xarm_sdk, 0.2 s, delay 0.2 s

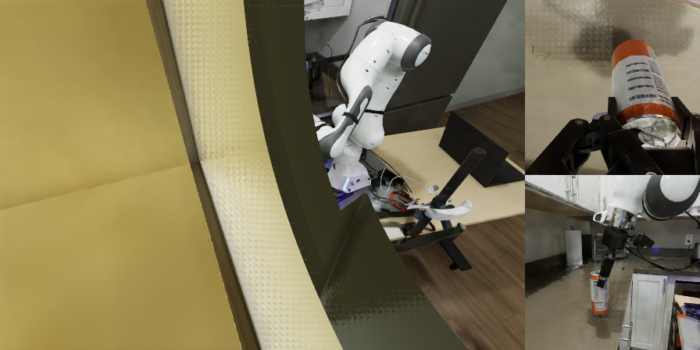R 404 179 324, 28 13 -95, -41 91 0, 52. Camera 581 812 1088, -15 -69 -71, -98 21 0
arm.set_servo_cartesian([404.1, 179.4, 324.0, 180.0, 17.9, -155.9])
arm.set_gripper_position(503)

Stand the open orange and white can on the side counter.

arm.set_servo_cartesian([437.5, 100.1, 357.3, 180.0, 18.1, -167.8])
arm.set_gripper_position(110)
